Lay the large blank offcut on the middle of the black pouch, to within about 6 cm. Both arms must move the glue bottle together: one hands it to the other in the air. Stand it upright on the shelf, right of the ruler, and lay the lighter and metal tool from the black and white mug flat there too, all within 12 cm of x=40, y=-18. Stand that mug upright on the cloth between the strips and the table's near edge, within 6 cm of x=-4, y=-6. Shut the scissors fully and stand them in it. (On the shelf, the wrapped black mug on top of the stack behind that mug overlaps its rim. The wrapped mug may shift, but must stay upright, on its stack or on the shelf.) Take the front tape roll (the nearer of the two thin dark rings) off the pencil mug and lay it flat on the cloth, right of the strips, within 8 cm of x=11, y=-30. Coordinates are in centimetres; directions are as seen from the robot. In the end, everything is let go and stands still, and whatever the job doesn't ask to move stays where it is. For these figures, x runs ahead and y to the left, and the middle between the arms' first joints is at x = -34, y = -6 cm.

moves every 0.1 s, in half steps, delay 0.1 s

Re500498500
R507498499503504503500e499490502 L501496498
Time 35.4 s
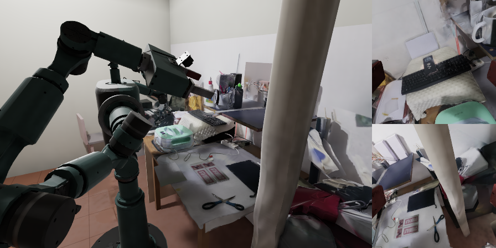C520 R508518372585537537526533409086e436541295 L480535601585538536525531408086e449566607

R512496498503508508500e496476505 L501496498
R515496500504510510500e494464509
R519496501506512511500e493456512
R522494505506516513500e493444517
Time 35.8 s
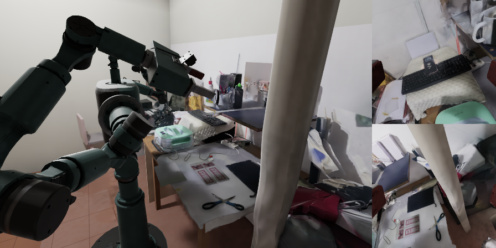C520 R511517372585542532517537409086e434534297 L480534601585538536525531408086e449566607

R527494507507518516500e495430522
R532494511507520516500e500424528
R536494517507522516500e507414535
R540498525506524517500e515406543
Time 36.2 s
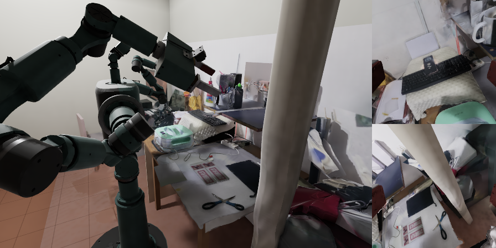C520 R517516375584550522498543410086e434518303 L480534601585538536525531408086e449566607

R545502533506524517500e524402553
R550506542504524517500e536400560
R553512550502522516500e550402570
R557522562502520516500e562406577
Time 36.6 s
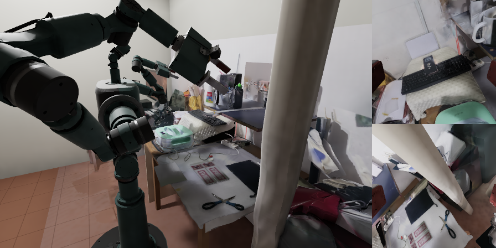C520 R527517384580559509476545414086e442498316 L480534601585538536525531408086e449566607

R557534573503522519500e574412588
R558546582503520519500e587422595
R556560592502516516500e598436600
R550574600502514516500e606450607
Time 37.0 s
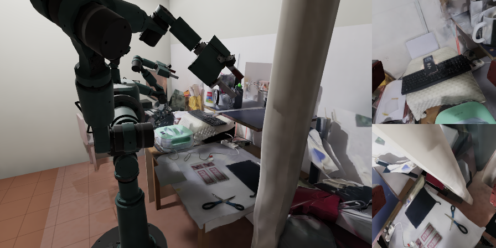C520 R539526402573569499457544421086e459481336 L480534601585538536525531408086e449566607

R542590605503514519500e612466612
R531606610504512521500e617484616
R519618613504510521500e617504616
R506628613506510522500e615520615
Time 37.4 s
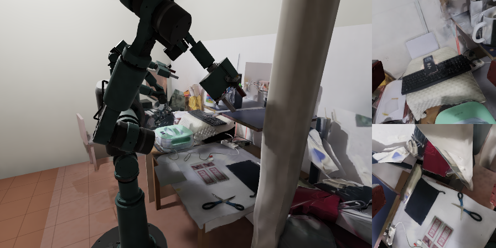C520 R545547426562579495443540428086e482477360 L480534601585538536525531408086e449566607

R490636610507510525500e610538611
R472640607507510526500e603552608
R455642601508510527500e592564604
R441640593508510527500e582574596
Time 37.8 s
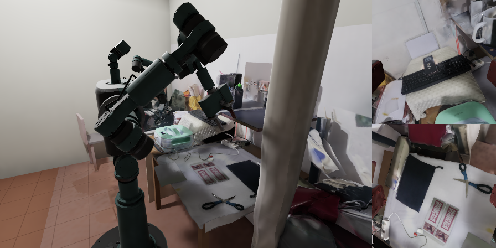C520 R539577449545589496431532436086e504487384 L480534601585538536525531408086e449566607

R431632586508510529500e574582590
R420624580508512529500e562586581
R411614570508512527500e550588574
R409600560507512526500e541586564
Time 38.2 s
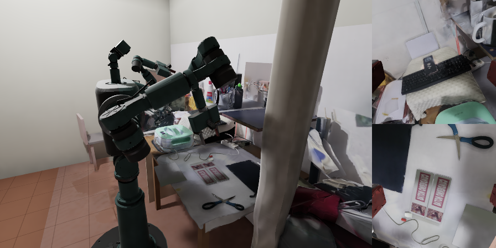C520 R522603467525597499420520444086e517504402 L480534601585538536525531408086e449566607

R411586550505512526500e531582558
R415572545503512525500e522576548
R422560538504510523500e516568541
R432548529503510519500e511556530
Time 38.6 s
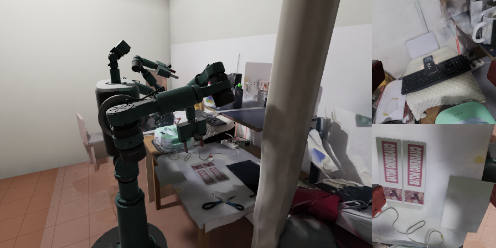C520 R503619477507600501412507452086e522519413 L480534601585538536525531408086e449566607

R448536522501508513500e507546525
R464524515501506509500e504534517
R480514507500504504500e503518508
R495506502e502508501
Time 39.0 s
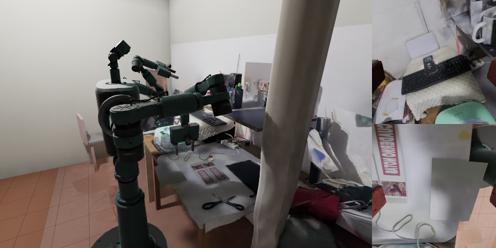C520 R494624481500600501410500456086e524527418 L480534601585538536525531408086e449566607

hold
R504502500
R504502500
R504502500
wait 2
R496514509 L508504490498502499500
R493528519 L518508483495506496500
R484558541499504502484 L535514467490512494495
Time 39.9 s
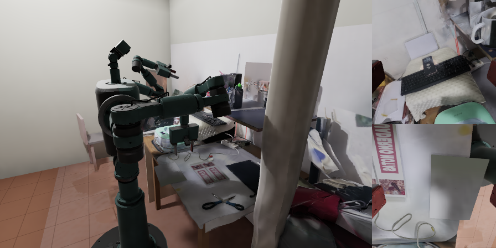C520 R493627483499600502410500456086e522530422 L482535600587537534523530407086e449569606

R477582557499506502484e456536571 L552520452488518493495e491552496
R470594563498504499479e446544580 L558526446487520490493e485564494
R471598566498504499484 L558530446484520491494
R473596556500504500484 L562528443484522491493
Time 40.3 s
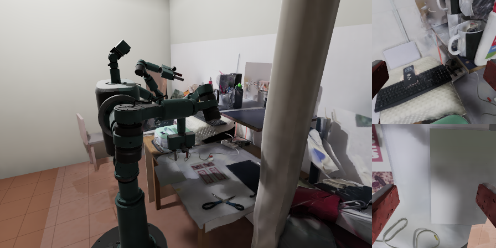C520 R488647497499600501408500461058e514541435 L494539588593533516511518402078e447581602

R477590547498502499488 L563526441485522490495
R486572524497500501495 L562528443482520491493
R493556506 L562528443482520491494
R497538501 L553524450486518492494
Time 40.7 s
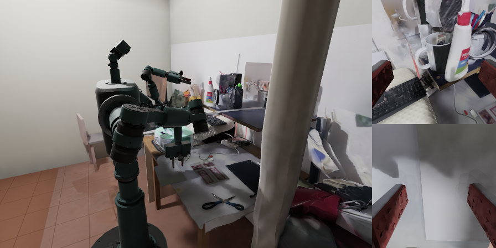C520 R485663503499600500407499462048e507555443 L508544575597526497495506400070e445596594

R497522501 L545522458488516493500
R500510500 L531516471491510494500
L518512483494506498500
L507506492
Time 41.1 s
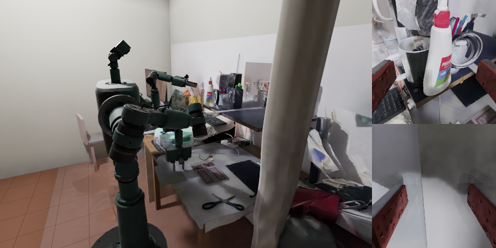C520 R485666503499600500407499462048e507558443 L515548569597521487487500401067e442605588

hold
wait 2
R500502500
R502504501
hold
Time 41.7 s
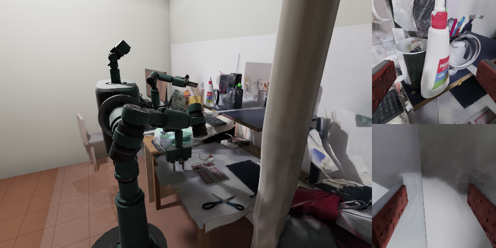C520 R485666503499600500407499462048e507558443 L515548569597521487487500401067e442606588

R502504501
R500504500
R500504500
R500504500
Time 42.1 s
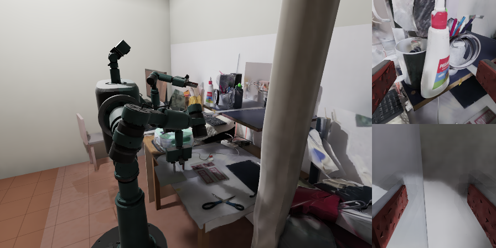C520 R485667503499600500407499462048e507559443 L515548569597521487487500401067e442606588

R500504500
R500504500
R500504500
R500504500
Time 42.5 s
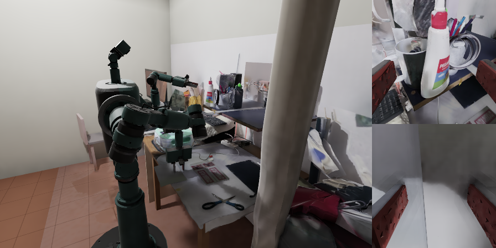C520 R485667503499600500407499462048e506559443 L515548569597521487487500401067e442606588

R500504500
R500504500
R500506500
R500500500
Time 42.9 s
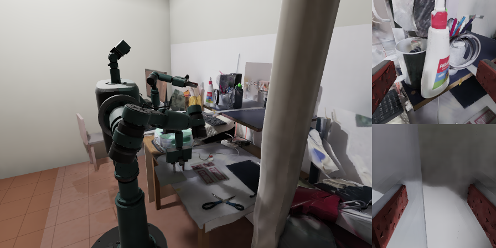C520 R485668503499600500408499462048e506560443 L515548569597521487487500401067e442606588

R500500500
R500500500
R501498498
R501496498
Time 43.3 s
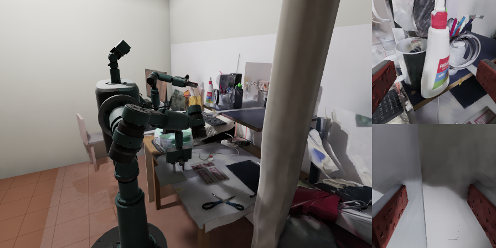C520 R485668504499600500408499461048e506560443 L515548569597521487487500401067e442606588

hold
hold
R502500501500500500487
R504504501500500500487
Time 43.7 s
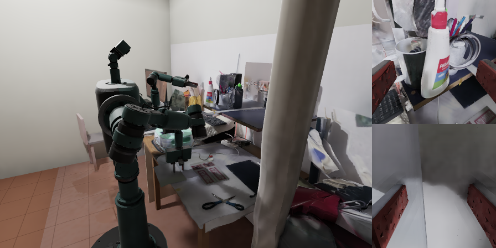C520 R485668503499600500408499461040e506560443 L515548569597521487487500401067e442606588

R504504501500500500483
R506502502500500500487
R506500502500500500482
R504500501500500500485
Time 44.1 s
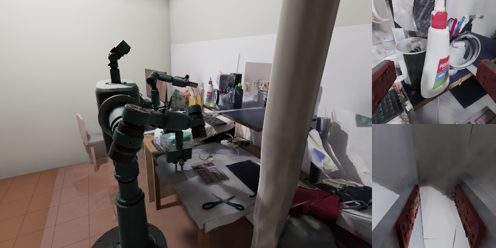C520 R486668504499600501408499462021e506560443 L515548569597521487487500401067e442606588

R504502501500500500480
R504500501500500500484
R502500501500500500490
R500502500500500500493
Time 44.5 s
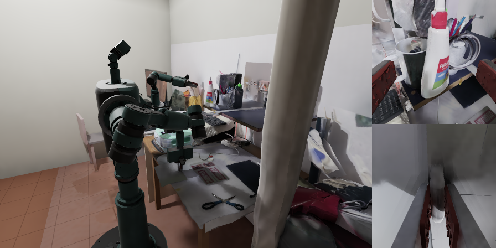C520 R487668505499600501408500462009e506560443 L515548569597521487487500401067e442606588

R500500500500500500493
R500500500500500500493
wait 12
R502490501
R503482503
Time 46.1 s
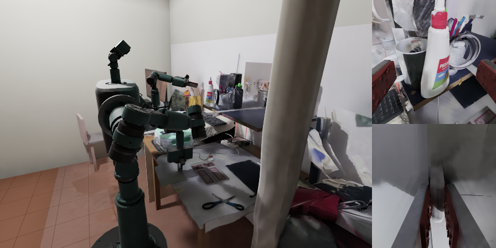C520 R487668504499600500408499462009e506559443 L515548569597521487487500401067e442606588

R508462507
R511446509
R514438512
R516434513
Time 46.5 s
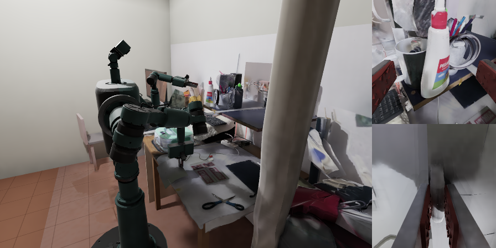C520 R489657506499600500408499462009e507553442 L515548569597521487487500401067e442606588

R518424509
R519418507
R524412505
R525406503e490422492
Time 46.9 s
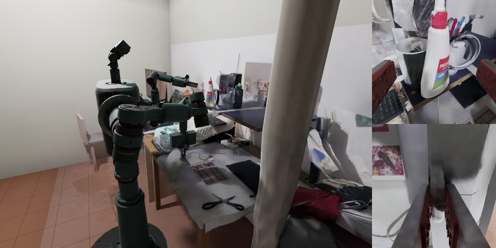C520 R493640507499600500408499461009e508542441 L515548569597521487487500401067e442606588

R535414499502502494493e487416488
R546426497505502487493
R571454484510500476493
R593476473513500467493
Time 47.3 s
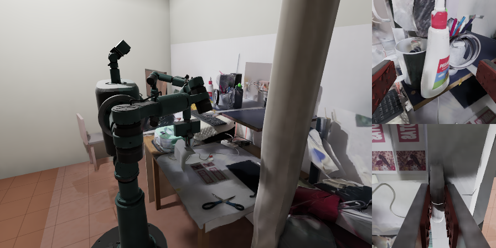C520 R503625506509600505408510462008e507527436 L515548569597521487487500401067e442606588

R607488465516500459493e493426465
R612496463518500455493e478428474
R613498459516500455493
R613498461515498457493
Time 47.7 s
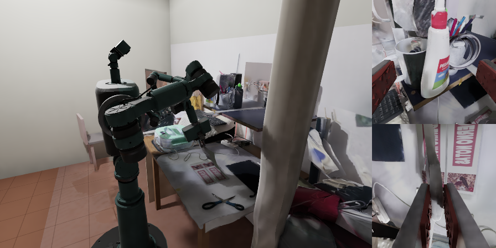C520 R527624498540590517416543467008e505515431 L515548569597521487487500401067e442606588

R610496462515496457493
R611496461516498455493
R612498463515496457493
R608498468515496458493
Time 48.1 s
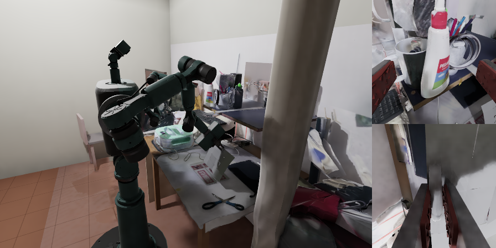C520 R552623490567569528436573475008e503513431 L515548569597521487487500401067e442606588

R604502484512498466493
R604504493509500471493
R606504504510500476493
R604506514507500481493
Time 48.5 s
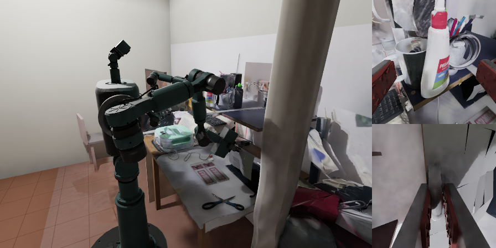C520 R575624489581549533455587482008e511524430 L515548569597521487487500401067e442606588

R599506521506500485493
R598508524505500487493
R590508523504500491493
R579508523502500494493
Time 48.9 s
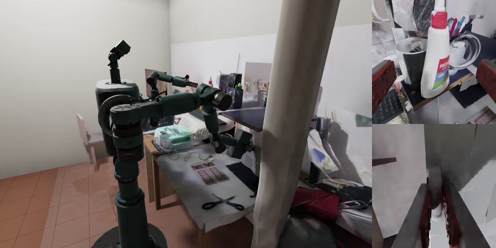C520 R597625494585539535464592486008e517537429 L515548569597521487487500401067e442606588

R570506524
R564508524
R556510522
R548512519
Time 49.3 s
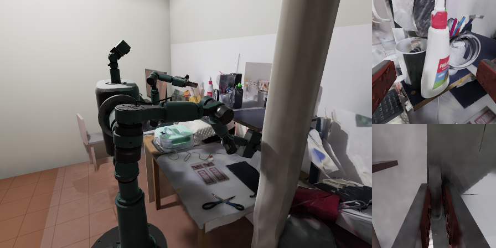C520 R611626499586538535465593486008e520548428 L515548569597521487487500401067e442606588

R526524510499500504493
R502534501498500506493
R480532492496500509493
R465528486496500511493
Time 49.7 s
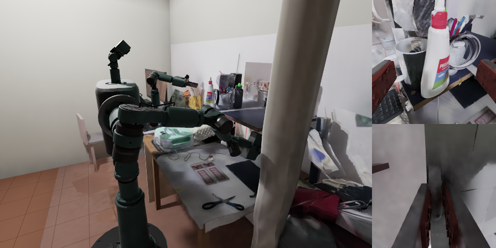C520 R613633499584542534461591484008e520554428 L515548569597521487487500401067e442606588

R455524482495500513493
R450524480494500515493
R448528479493500517493
R446534478493500519493
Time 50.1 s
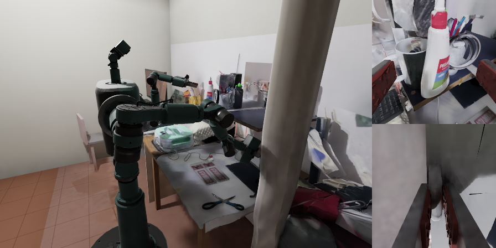C520 R602639495579553532451585480008e520548428 L515548569597521487487500401067e442606588

R446540478492500520493
R446544478491500522493
R448550479490500524493e505494493
R450552480490500524493e504500495
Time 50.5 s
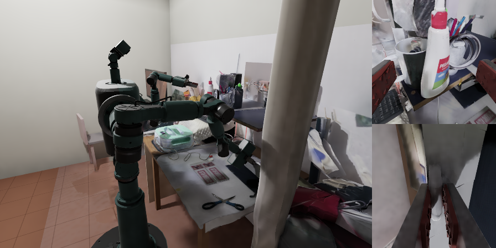C520 R590648490568567528438574474008e520544427 L515548569597521487487500401067e442606588

R455552482492502525493
R461552484491502527493
R470544488493500523493
R477536493494502519493
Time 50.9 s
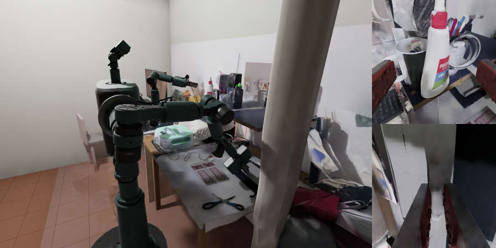C520 R582659486554581522425559469008e521545427 L515548569597521487487500401067e442606588

R484524496496502511493
R491514496499502508493
R494508500
R496506500
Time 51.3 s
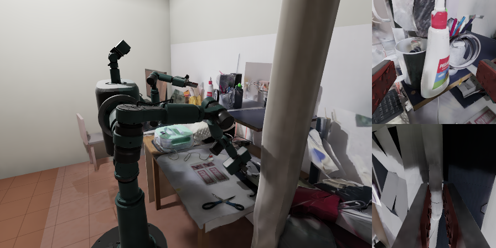C520 R581661486550584521422554468008e522548427 L515548569597521487487500401067e442606588

R496504500
R496504499
R496504499
R496504500
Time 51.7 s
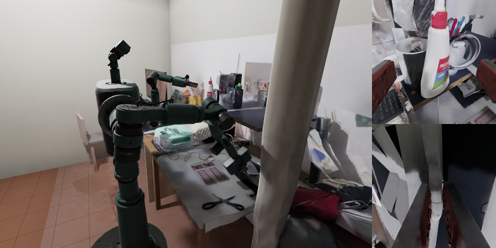C520 R581661486550584521422554468008e522547426 L515548569597521487487500401067e442606588

R496504500
R496504499
R494502498
R492500499
R488496497
R483494493
R481496493
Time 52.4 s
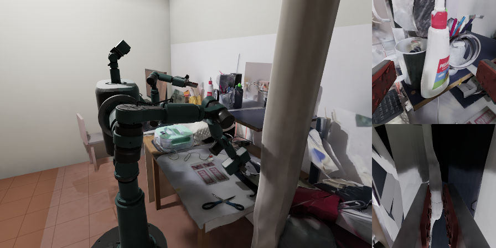C520 R578662485549585520421553469008e521546427 L515548569597521487487500401067e442606588

R480500492
R487498495
R493498497
hold
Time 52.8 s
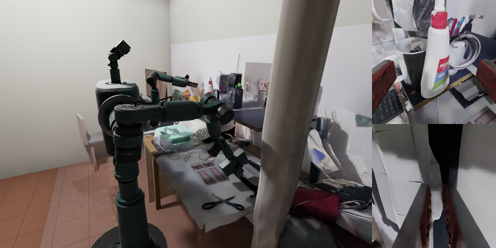C520 R575662483549585520421553469008e520543427 L515548569597521487487500401067e442606588

hold
hold
hold
hold
